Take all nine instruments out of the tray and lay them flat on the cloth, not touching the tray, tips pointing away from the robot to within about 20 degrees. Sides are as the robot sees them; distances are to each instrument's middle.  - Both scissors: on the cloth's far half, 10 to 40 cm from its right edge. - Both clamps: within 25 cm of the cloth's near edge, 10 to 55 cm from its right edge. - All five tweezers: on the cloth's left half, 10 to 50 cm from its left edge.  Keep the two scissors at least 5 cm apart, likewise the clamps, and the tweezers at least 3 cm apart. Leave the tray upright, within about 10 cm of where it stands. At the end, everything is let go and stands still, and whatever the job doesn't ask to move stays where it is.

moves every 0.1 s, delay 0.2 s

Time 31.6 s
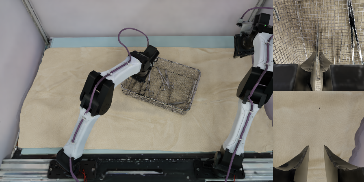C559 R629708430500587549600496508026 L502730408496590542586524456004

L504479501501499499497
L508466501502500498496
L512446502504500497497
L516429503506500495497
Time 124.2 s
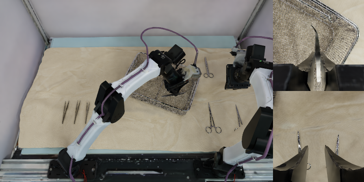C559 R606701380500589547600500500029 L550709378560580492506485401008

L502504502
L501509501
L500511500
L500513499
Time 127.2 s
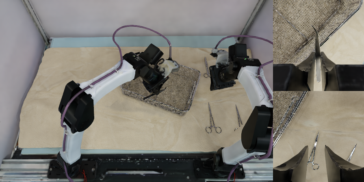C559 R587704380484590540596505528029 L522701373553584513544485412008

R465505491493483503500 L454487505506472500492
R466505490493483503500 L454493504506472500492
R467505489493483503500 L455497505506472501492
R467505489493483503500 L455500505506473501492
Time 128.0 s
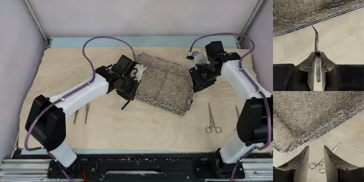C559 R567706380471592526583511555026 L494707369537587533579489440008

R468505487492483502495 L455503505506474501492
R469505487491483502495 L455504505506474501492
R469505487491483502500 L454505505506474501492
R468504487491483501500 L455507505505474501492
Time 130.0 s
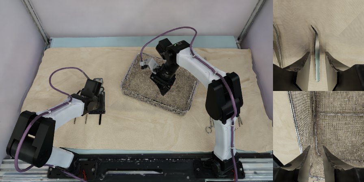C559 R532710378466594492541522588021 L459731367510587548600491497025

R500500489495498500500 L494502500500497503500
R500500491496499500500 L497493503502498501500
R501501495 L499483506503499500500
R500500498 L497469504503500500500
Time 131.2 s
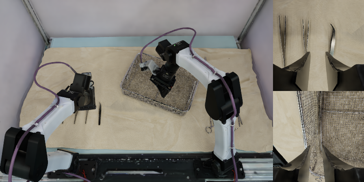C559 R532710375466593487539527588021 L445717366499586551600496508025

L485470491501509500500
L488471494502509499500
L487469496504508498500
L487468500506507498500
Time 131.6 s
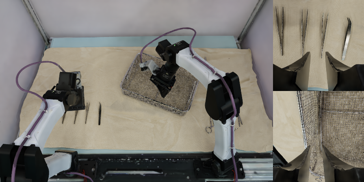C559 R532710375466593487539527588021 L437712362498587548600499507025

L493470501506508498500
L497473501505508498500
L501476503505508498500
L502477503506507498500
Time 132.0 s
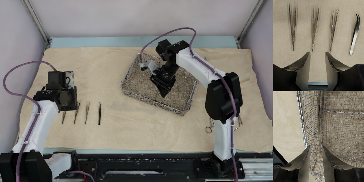C559 R532710375466593487539527588021 L431709360497587549600499507025

L502476504506507498500
L500475504507506498500
L499474505507506498500
L499474505507506498500
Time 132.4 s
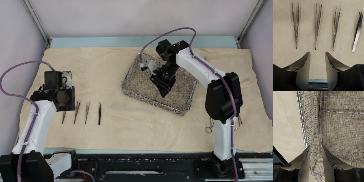C559 R532710375466593487539527588021 L429708359498588548600499506025

L502476505507506498500
L504477506507506498500
L506479506507506498500
L507480506507506498500
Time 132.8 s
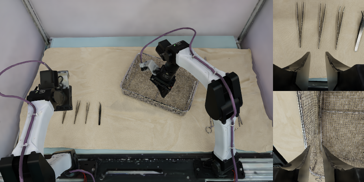C559 R532710375466593487539527588021 L427706359498587549600499506025

L506479507507505498500
L506480507507505498500
L506482506506504498500
L504488504504503499500
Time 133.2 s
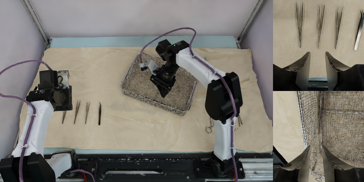C559 R532710375466593487539527588021 L428704359499586551600499504025

L503496501
hold
L501502500
hold
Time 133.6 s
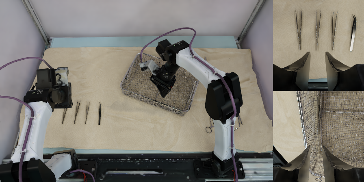C559 R532710375466593487539527588021 L429701361502584554600497501025

hold
R503505500498501497500
R505508500497502493500
R504523496496502492500
R503533492497502492500
R502538488497502493500
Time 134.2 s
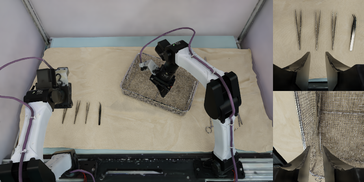C559 R531712376468594486541526587021 L429701360502584554600497501025

R503534490498502495500
R502531495500502497500
R501527498
R501524497
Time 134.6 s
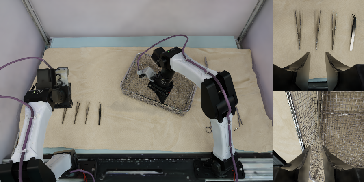C559 R531720372473595483543528586021 L429701360502584554600497501025

R501522497
R501520498
R502517498
R503516498
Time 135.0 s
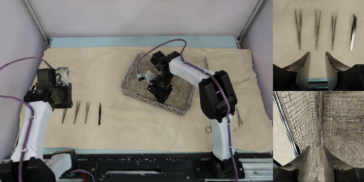C559 R531725372473595484543527586021 L429701360501584554600498501025

R503516497
R504516497
R504516496
R504515496
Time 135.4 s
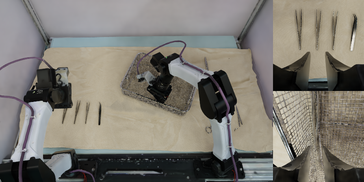C559 R531727372473595485543526586021 L429701360501584554600498501025

R504515496
R505514496
R505513495
R505511495
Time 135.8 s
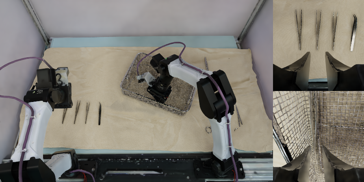C559 R530729372473595485543526586021 L428701361501584554600498501025

R505510495
R505509495
R505509495
R505508495
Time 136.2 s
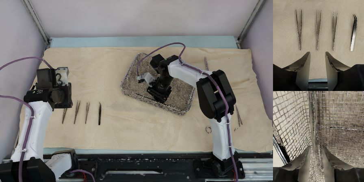C559 R531730372473595485543526586020 L428701361501584554600498501025

R504507495
R504507495
R504507495
R504507495
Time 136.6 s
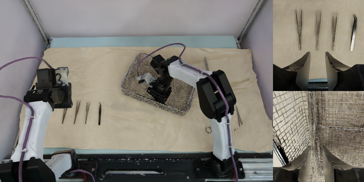C559 R531730372473595485544526586020 L428701361501584554600498501025

R504507495
R504507495
R504507495
R504507495
R504507495
R504507495498500498479
R504507495498500498479
R504506495498500498488
R503505496
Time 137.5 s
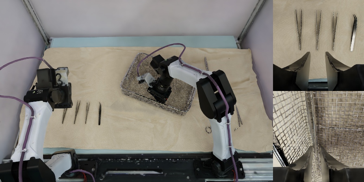C559 R531731372473595485544526586004 L428701361501584554600498501025

R503505496
R503505496
R501500502500500499496
R499495508502500500496
R500482512
R501469516
R502450520
R504433521
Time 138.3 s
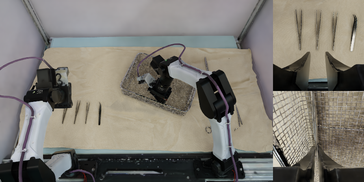C559 R531730373474595485544526586004 L428701361501584554600498501025

R509434513500500500496
R516443503497500498496
R516465494494499497496
R514480491494498497496
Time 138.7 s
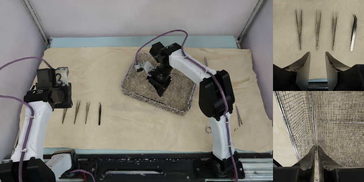C559 R529713380471595490544523587004 L428701361501584554600498501025

R510488495497498499496
R507488500
R504487503
R504487504
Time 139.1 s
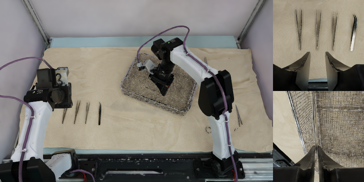C559 R532711377475595483545527585004 L428701361501584554600498501025

R503487504
R501489505
R499491503
R498494500
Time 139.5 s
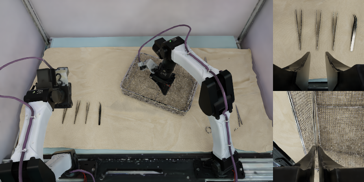C559 R533710377475595483544527586004 L428701361501584554600498501025

R498496500
R498497499
R498497499
R498497499
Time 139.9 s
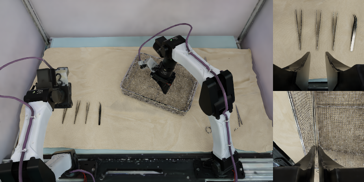C559 R533709378474595484544526586004 L428701361501584554600498501025

R498497499
R499497499
R499497499
R499498499
hold
R499502499
R499503499
R499503498
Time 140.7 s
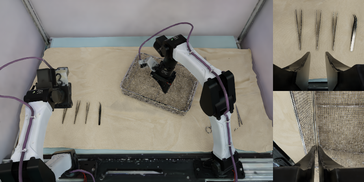C559 R533708378474595485544525586004 L428701361501584554600498501025

R493503496498504499496
R486502494498507500496
R474502491499514500496
R462502489499519501496
R453501488500524501496
R450499490502527502496
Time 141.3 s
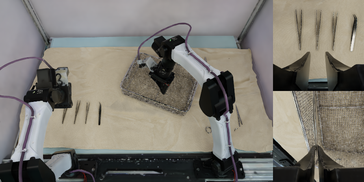C559 R529708375473595485551527582004 L428701361501584554600498501025

R451498492502529502496
R452498494503530502496
R453498497504531501496
R453500498504531500496
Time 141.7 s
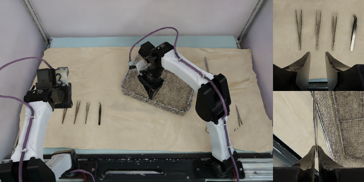C559 R514708369469595490566528569004 L428701361501584554600498501025

R453500498505532500496
R453500499505532500496
R452500502506532500496
R451500504506532500496
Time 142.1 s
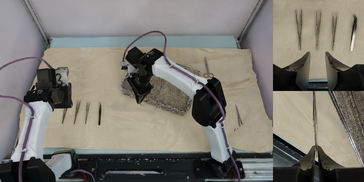C559 R500707364469595498581528552004 L428701361501584554600498501025

R449504506506532500496
R448513507506532499496
R453529506504531496496
R457539507503529494496
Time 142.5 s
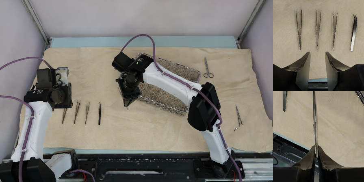C559 R486704359468594508591528532004 L428701361501584554600498501025

R461541508503527493496
R471546511503523492496
R482551511503518491496
R492552510502514490496
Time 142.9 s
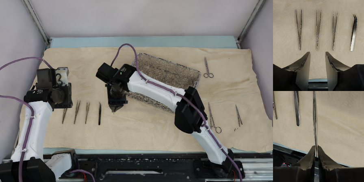C559 R473713357474596513596525512004 L428701361501584554600498501025

R497547511502510491496
R497541512503507493496
R498533513504505494496
R497527513505504495496
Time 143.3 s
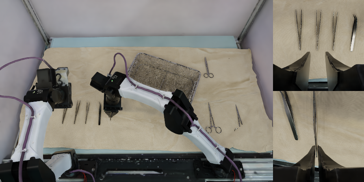C559 R472725356483598511598517503004 L428701361501584554600498501025

R496522513505504496517
R497518512505503497517
R497515511505503498515
R498514511505503498500
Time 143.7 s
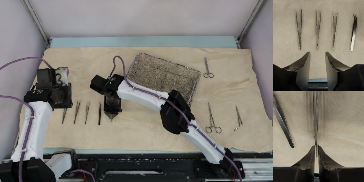C559 R472728357485598511599515501018 L428701361501584554600498501025

R498514511505503498500
R498514511505503497500
R499514509505502497500
R496504509504501499500
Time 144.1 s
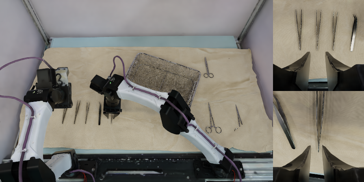C559 R472729358485598513599515501020 L428701361501584554600498501025

R492490508504501502500
R491467507504500505515
R495453503504500505515
R504444497503500505540
